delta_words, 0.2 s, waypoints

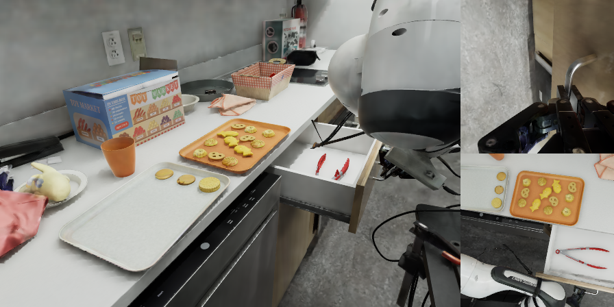R 440 488 777, -16 83 53, -75 -45 48, 8. Camera 577, -2 46 89, 100 5 0

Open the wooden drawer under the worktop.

R right 16 down 2 near 11 tipnear 1 close 8
